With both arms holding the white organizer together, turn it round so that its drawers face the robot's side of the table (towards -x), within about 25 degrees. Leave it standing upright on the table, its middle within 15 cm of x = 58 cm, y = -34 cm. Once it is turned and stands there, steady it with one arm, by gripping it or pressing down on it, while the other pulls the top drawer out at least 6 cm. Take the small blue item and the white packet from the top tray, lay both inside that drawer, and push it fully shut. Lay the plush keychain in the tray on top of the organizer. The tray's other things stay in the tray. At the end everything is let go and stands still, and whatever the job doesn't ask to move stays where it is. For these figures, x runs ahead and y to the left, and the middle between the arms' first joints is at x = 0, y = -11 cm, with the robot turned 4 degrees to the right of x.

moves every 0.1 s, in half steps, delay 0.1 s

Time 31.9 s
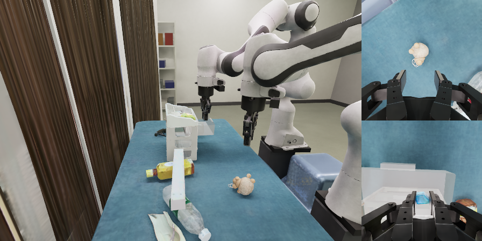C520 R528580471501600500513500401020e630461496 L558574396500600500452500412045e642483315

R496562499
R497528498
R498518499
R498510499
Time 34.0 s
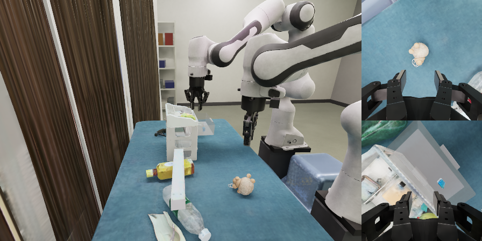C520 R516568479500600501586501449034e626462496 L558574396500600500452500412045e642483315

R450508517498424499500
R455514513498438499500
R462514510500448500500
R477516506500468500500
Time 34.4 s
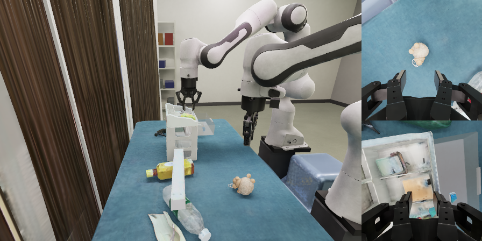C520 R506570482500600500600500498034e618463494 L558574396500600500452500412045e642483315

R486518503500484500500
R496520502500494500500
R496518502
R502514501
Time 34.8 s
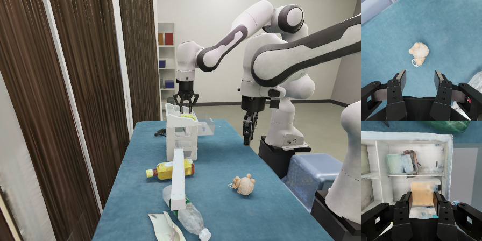C520 R504574483500600500600500510034e614465492 L558574396500600500452500412045e642483315

R500512500
R500510500
R500510500
R497508501
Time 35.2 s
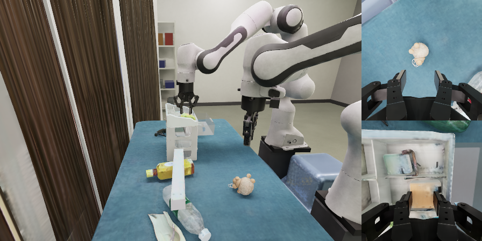C520 R504576483500600500600500510034e613465492 L558574396500600500452500412045e642483315

R494504501
R487504501
R480504501
R482504502
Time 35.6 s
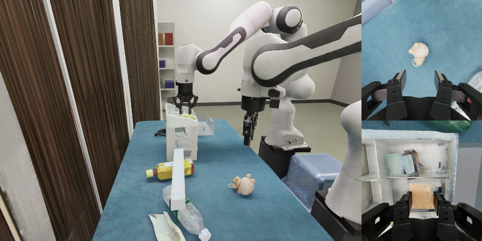C520 R503576483499600500600501510034e612465492 L558574396500600500452500412045e642483315

R487504501
R494496501
R497488501
R506486502
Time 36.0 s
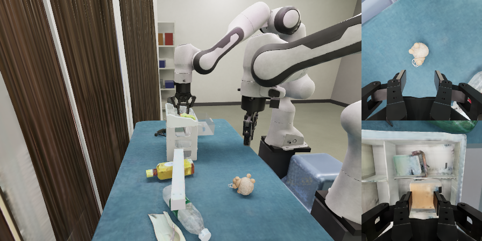C520 R500576483499600500600501510034e610466491 L558574396500600500452500412045e642483315

R515486503
R515494503
R508498503
hold
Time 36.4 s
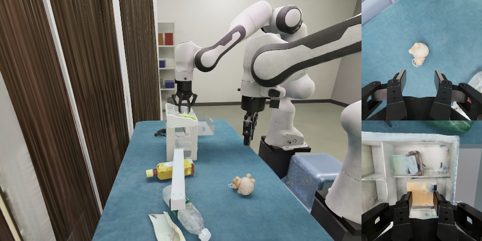C520 R502573483500600499599500510034e612465492 L558574396500600500452500412045e642483315

hold
hold
hold
R500500500501500498523
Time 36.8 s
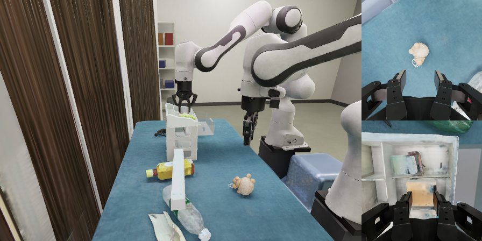C520 R502573483500600500600500510034e612465492 L558574396500600500452500412045e642483315

R498502499500500500523
R498506499500500500519
R498508499500500500511
R500514500
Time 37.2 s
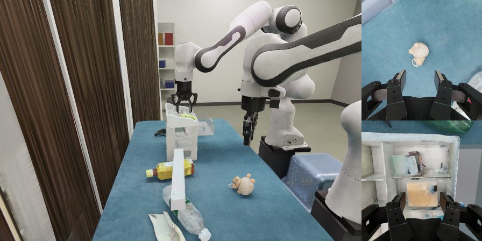C520 R502574483500600500600500510054e612465492 L558574396500600500452500412045e642483315

R498514499
R500514500
R501512498
R501508498
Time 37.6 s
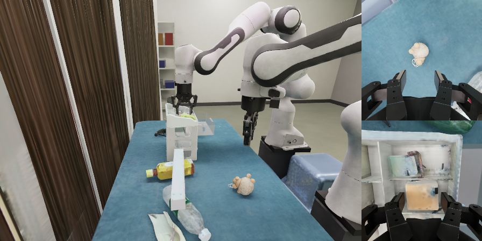C520 R502577483500600501600500510056e611466491 L558574396500600500452500412045e642483315

R498508499
R498504499
hold
hold
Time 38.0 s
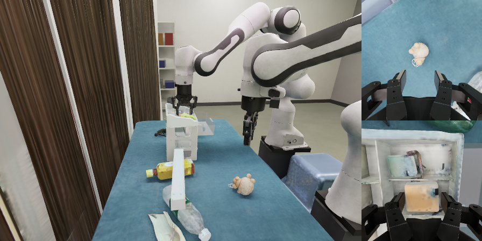C520 R502578483500600501600500510056e610466491 L558574396500600500452500412045e642483315

hold
R500502500500500500460
R500504500500500500460
R500504500500500500460
R500504500500500500460
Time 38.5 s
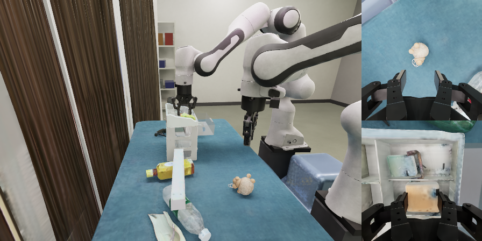C520 R502578483500600501600500510041e610466491 L558574396500600500452500412045e642483315

R500482500500500500462
R500460500500500500462
R513444502500518500462
R526444505500536500490
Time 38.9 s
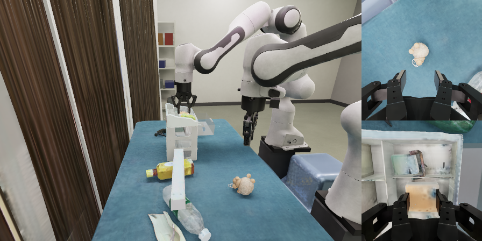C520 R501574483499600500600501507038e612465492 L558574396500600500452500412045e642483315

R539470510501554498490
R545486508501568498490
R548498511503572499490
R547496510502572501490
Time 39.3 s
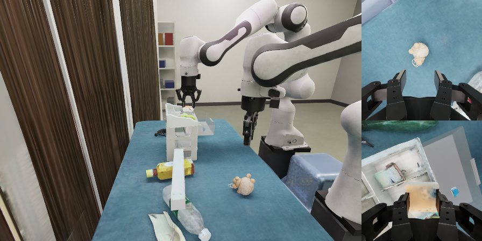C520 R507568484501600500596499472038e619463494 L558574396500600500452500412045e642483315

R547498510502572501490
R545502508502572501490
R545512508502570501490
R545516508502572501490
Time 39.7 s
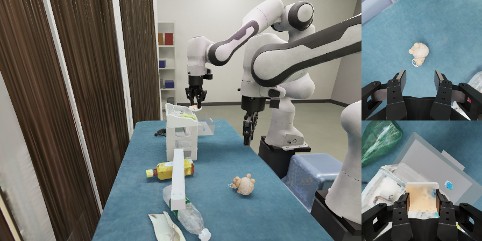C520 R516568486500600500567500426038e627461498 L558574396500600500452500412045e642483315

R539534510500570500490
R536548507502570501490
R519574503502548501490
R507586500502524501490
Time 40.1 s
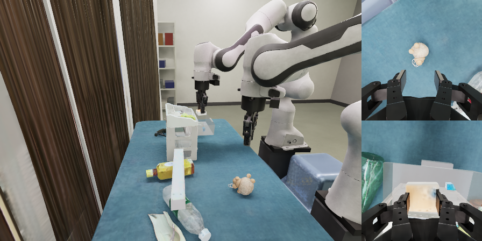C520 R524574488500600500521500402038e632461499 L558574396500600500452500412045e642483315

R496576499500510500490
R497558501
R498528499
R500518500
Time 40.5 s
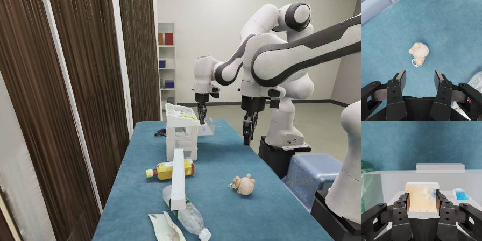C520 R525590488500600500510500400038e624462496 L558574396500600500452500412045e642483315

R500508500
hold
hold
hold
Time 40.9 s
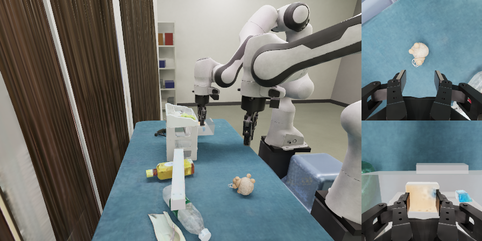C520 R525592488500600500510500400038e622462496 L558574396500600500452500412045e642483315

R503498499500500500517
R503498499500500500517
R502478501500500500517
R500458500500500500511
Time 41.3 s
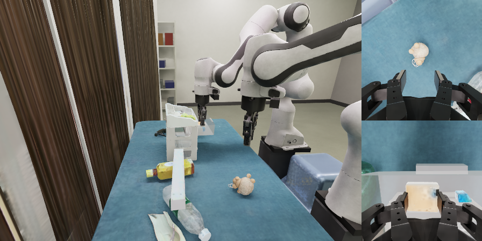C520 R525591488500600500510500400048e624462496 L558574396500600500452500412045e642483315

R507430500
R514416500
R560444492
R602478484
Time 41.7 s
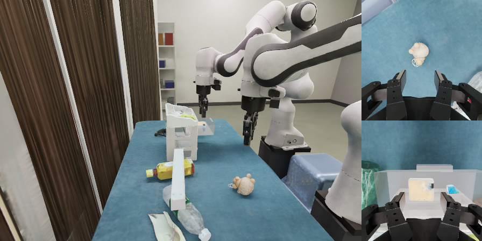C520 R528578487500600499510499400055e633461499 L558574396500600500452500412045e642483315

R608524483
R580536489
R524546497
R496552499
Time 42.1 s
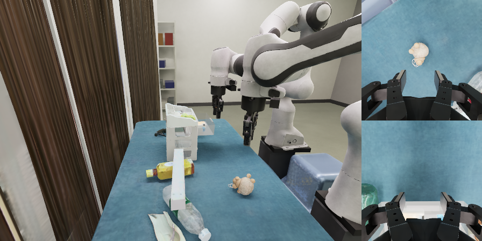C520 R546581484500600500510500401055e648461502 L558574396500600500452500412045e642483315

R469532499
R461512498
R444494494
R435498493
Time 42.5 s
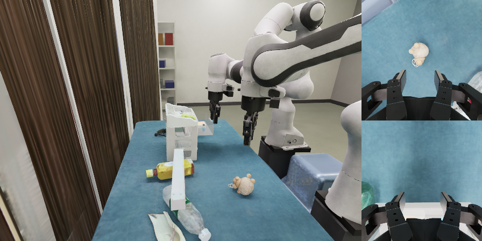C520 R540586484499600500510500400055e639461499 L558574396500600500452500412045e642483315

R429504491
R429500491
R448498494
R462498496
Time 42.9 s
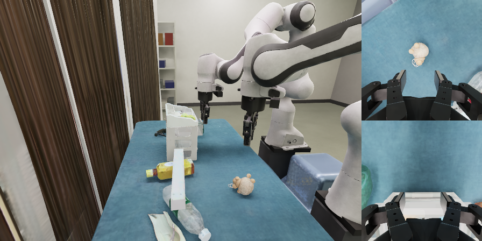C520 R527586482500600500510500400055e627461496 L558574396500600500452500412045e642483315

R478500497
R484500499
R493500500
R494500498
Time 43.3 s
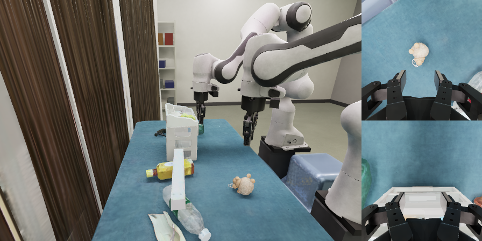C520 R523586482500600500510500400055e623462495 L558574396500600500452500412045e642483315

R496500499
R496500499
R496500499
R496500499
R496500499
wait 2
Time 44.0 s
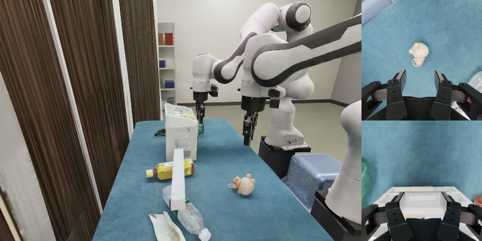C520 R522586482500600500510500400055e623462495 L558574396500600500452500412045e642483315

hold
hold
R519500503 L503520499500500500540
R540498508 L504540501500500500540
R575488531 L506578502502500501538
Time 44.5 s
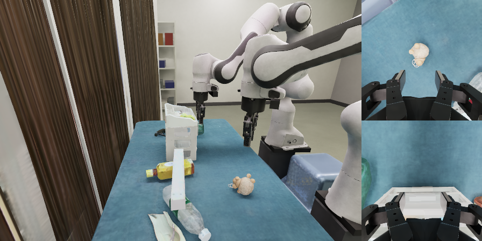C520 R522586482500600500510500400055e623462495 L558574396500600500452500412047e642483315

R593478552 L504600505502500501529
R587470585 L505618503500500500521
R572466601 L504620505499502502513
R560464612 L501608506
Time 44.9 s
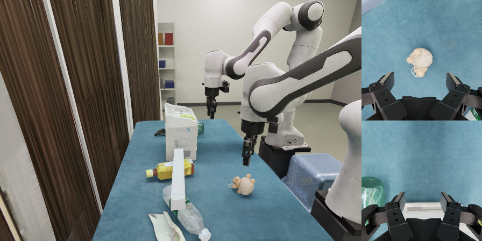C520 R539582494500600500510500400055e643461501 L560596396501600500452501412083e634478321

R560464612 L499598504
R559466602 L496580502
R555468597 L494570501e423502543
R546474579 L496550502e443512517
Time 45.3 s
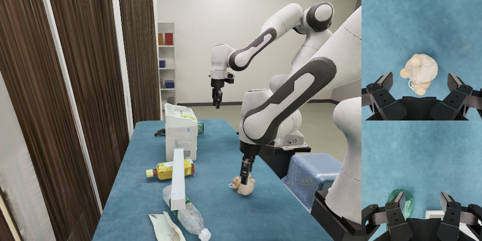C520 R550574516499600500510500400055e658463504 L560615396500600500451500413085e619473334

R538480566 L497538501
R527488542 L497516501
R520492531 L499506502
R511496512
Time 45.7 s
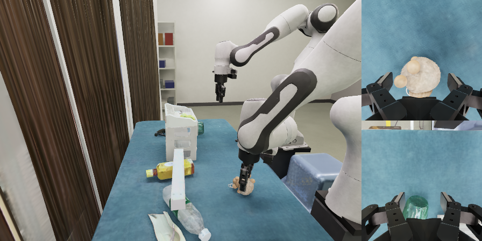C520 R556571528499600500510500400055e665465503 L560621396500600500451500413085e611475336

R507498504
R506500499
R506500499
R504500501
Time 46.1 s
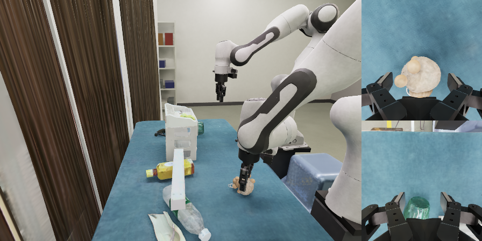C520 R557570529500600500510500400055e666465503 L560621397500600500451500413085e611475337

hold
hold
hold
hold
L500500500500500500460
